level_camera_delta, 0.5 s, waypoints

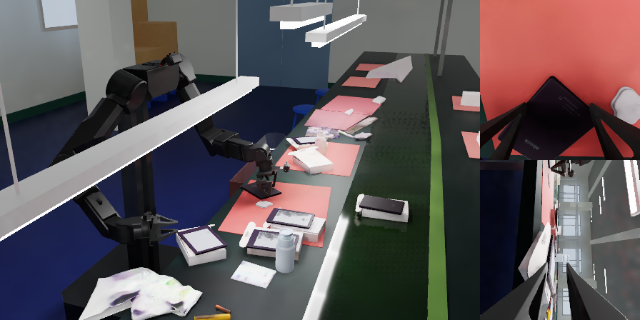R -226 763 1420, 98 1 21, 1 -100 0, 30. L 129 798 1821, 22 97 -5, -26 1 -97, 99. Camera 821, 0 34 94, 100 0 0

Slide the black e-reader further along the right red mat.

R488488516520530503507 L502471499499499500501
